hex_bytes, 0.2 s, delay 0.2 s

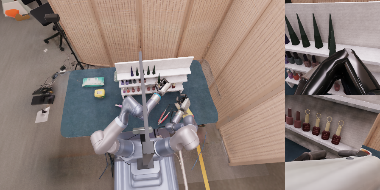R 318 1181 598, -49 2 87, 84 -26 47, 23, tips -11 94 115, -30 116 140, -36 77 107, -45 70 82, -59 66 70. L 116 934 605, -35 33 88, 93 5 36, 17, tips -1 93 111, 17 113 143, 21 79 91, 37 76 80, 50 77 62. Camera 1289, 0 89 46, 100 0 0

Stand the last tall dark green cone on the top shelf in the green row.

800800800800800800B9780080080080080080080080080080080080080080080083185093881885C7F4FFF800800800800800800800800800800800800800800800
